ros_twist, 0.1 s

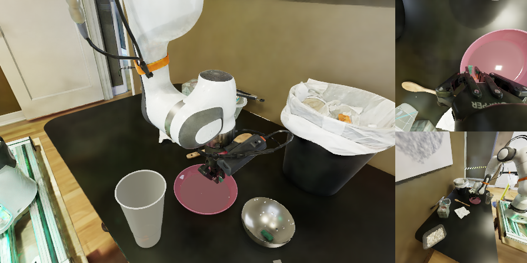R 494 -192 19, 18 1 -98, -98 3 -18, 23. Camera 127 -486 497, 56 62 -56, 76 -65 5

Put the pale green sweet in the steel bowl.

twist: {linear: {x: 0.002, y: -0.002, z: -0.007}, angular: {x: 0.00, y: 0.00, z: 0.00}}
gripper: {position: 0.000}
